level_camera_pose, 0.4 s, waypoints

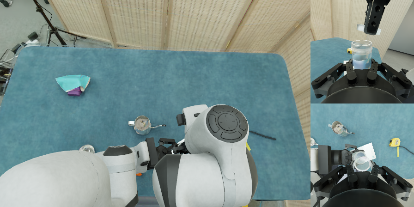R 131 637 84, 1 100 0, 98 -1 20, 53. L 130 741 78, 96 24 14, 19 -21 -96, 51. Camera 856, 2 94 35, 100 -3 0
R533659271501600500598499520053 L532685270596524514519479404051

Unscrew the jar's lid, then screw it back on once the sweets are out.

R533664269500600500598500519013 L534689269596525515517493402011
